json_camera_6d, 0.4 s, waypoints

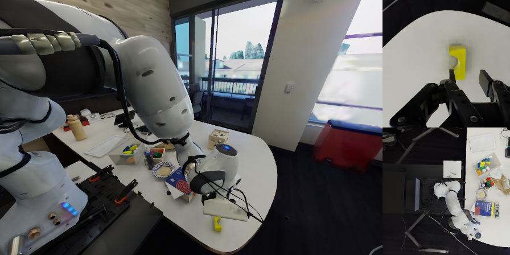R 110 374 539, 1 90 44, -99 -6 14, 40. Camera 655, -1 -90 -44
{"arm": {"position": [0.110, 0.374, 0.539], "rotation": [-0.157, 0.435, -0.887, -0.988, -0.064, 0.144], "gripper": 0.040}}

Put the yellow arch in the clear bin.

{"arm": {"position": [0.113, 0.393, 0.549], "rotation": [-0.170, 0.428, -0.888, -0.985, -0.064, 0.158], "gripper": 0.040}}
